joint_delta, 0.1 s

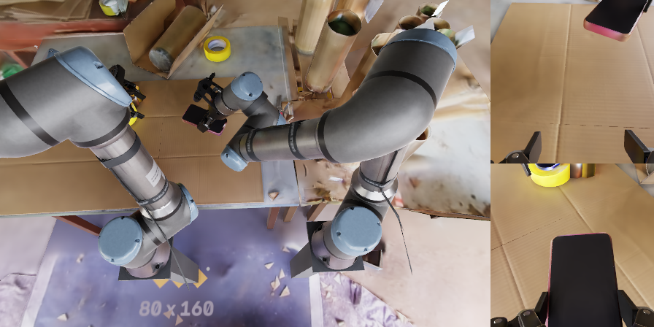R joints -36 -104 -125 -6 94 -6, 439 113 121, 27 50 -82, 88 -47 0, 75. L joints -53 -104 -110 -79 59 129, 508 344 112, 4 -61 -79, -100 -7 0, 88. Camera -159 -20 928, 45 -1 -89, -4 -100 -1

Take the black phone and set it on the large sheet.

R500500500500500500460 L363526524440526538500
